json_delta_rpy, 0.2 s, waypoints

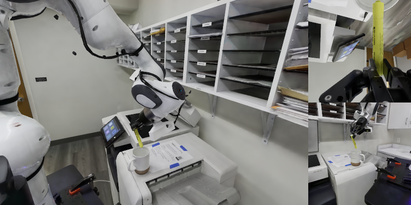R 439 55 235, 3 73 -69, -100 3 -1, 18. Camera 11 -466 592, 70 64 -32, 68 -74 0

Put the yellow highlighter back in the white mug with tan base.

{"arm": {"position": {"x": 0.6, "y": -2.5, "z": -13.8}, "rotation": {"roll": 0.1, "pitch": 0.1, "yaw": -0.3}, "grip": 0.00}}
